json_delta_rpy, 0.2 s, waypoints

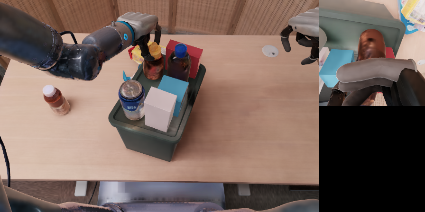R 400 -326 410, -19 7 -98, 86 49 -13, 40, tips -27 92 114, -46 128 133, -46 75 91, -54 66 71, -70 67 55. L 446 24 358, -9 -41 -91, 97 -24 1, 38, tips -4 92 120, 12 127 140, 18 75 88, 38 80 89, 57 85 83. Camera -1 -4 860, 48 1 -87, 3 -100 0

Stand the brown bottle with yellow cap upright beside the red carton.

{"right": {"position": {"x": -0.9, "y": 0.7, "z": 0.0}, "rotation": {"roll": 0.2, "pitch": 0.0, "yaw": 0.0}, "grip": 0.43, "thumb": {"thumb_x": 0.0, "thumb_y": 0.1, "thumb_z": -0.1}, "index": {"index_x": 0.1, "index_y": -0.5, "index_z": -0.1}}, "left": {"position": {"x": -1.1, "y": -0.7, "z": -4.4}, "rotation": {"roll": -0.2, "pitch": 0.8, "yaw": -0.3}, "grip": 0.00, "thumb": {"thumb_x": 0.0, "thumb_y": -0.1, "thumb_z": 0.1}, "index": {"index_x": 0.0, "index_y": -0.2, "index_z": 0.0}, "ring": {"ring_x": -0.1, "ring_y": 0.0, "ring_z": -0.1}, "little": {"little_x": 0.0, "little_y": 0.0, "little_z": -0.1}}}
